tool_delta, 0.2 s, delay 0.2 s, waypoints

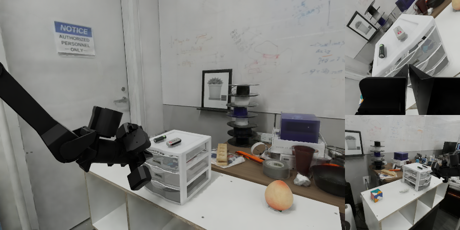R -81 231 539, 58 40 70, 37 64 -67, 2. Camera 390, -1 19 98, 100 4 0

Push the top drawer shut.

R503498497499500500525
